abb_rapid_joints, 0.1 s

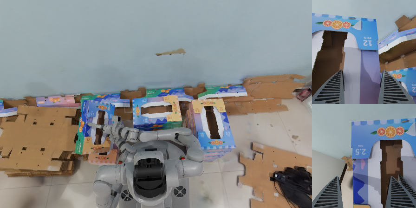R joints -5 -12 -83 -115 108 13 -45, 392 380 590, 42 83 -36, 26 -49 -83, 119. L joints 80 12 23 -132 23 60 41, 440 342 430, 76 58 -30, 20 -65 -74, 95. Camera -142 -30 1746, 50 -2 -86, -7 -100 -1
T_ROB_R: MoveAbsJ [-4.7,-12.0,-83.1,-115.3,108.2,12.7,-45.3], vmax, fine, tool0;
T_ROB_R: g_MoveTo 118.7;
T_ROB_L: MoveAbsJ [79.9,12.2,22.5,-132.2,22.9,60.1,40.8], vmax, fine, tool0;
T_ROB_L: g_MoveTo 94.6;

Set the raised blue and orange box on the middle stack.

T_ROB_R: MoveAbsJ [-4.4,-12.2,-83.3,-115.2,108.5,12.5,-45.4], vmax, fine, tool0;
T_ROB_R: g_MoveTo 119.6;
T_ROB_L: MoveAbsJ [80.0,12.1,22.5,-132.2,23.1,60.1,40.6], vmax, fine, tool0;
T_ROB_L: g_MoveTo 88.5;
